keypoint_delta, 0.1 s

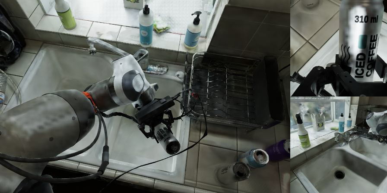R 74 759 229, 45 71 -55, -85 17 -49, 58. Camera 828, 0 88 47, 100 0 0

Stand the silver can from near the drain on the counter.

R517494493526464499546467486
